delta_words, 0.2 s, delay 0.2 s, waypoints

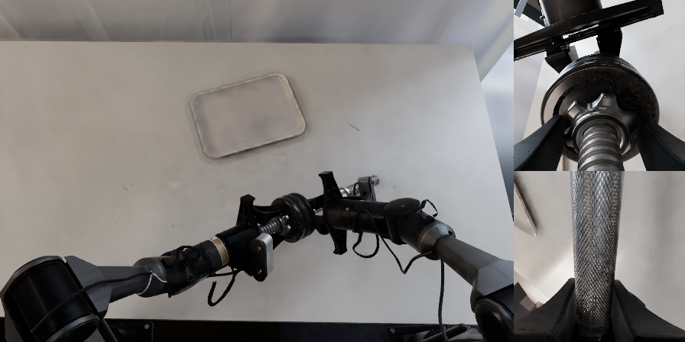R 98 826 278, -65 69 31, 20 55 -81, 25. L 36 793 239, 78 41 48, 3 74 -67, 55. Camera 930, -1 91 41, 100 1 0

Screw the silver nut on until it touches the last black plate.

R left 1 up 7 away 4 tipaway 1 cw 1 tipleft 1 close 25 L right 4 up 1 away 1 tipaway 47 cw 24 tipleft 29 close 5
